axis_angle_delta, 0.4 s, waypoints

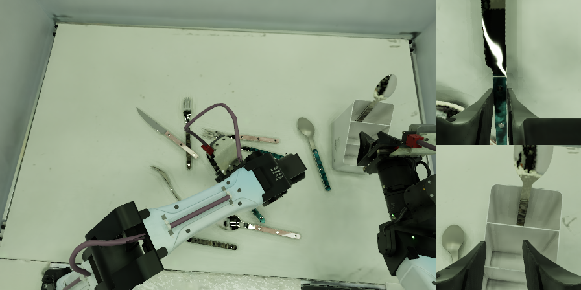R 368 -330 164, 98 4 -21, 5 -100 4, 35. L 247 -47 38, 22 27 -94, 68 -73 -5, 12. Camera 157 -4 749, 28 2 -96, 6 -100 -1

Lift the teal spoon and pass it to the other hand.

right position: -5.6 2.8 -5.5; rotation: -0.10 0.94 0.32 25.4; gripper: 4.1
left position: 0.5 -0.6 2.5; rotation: -0.91 -0.42 0.00 2.8; gripper: 0.0
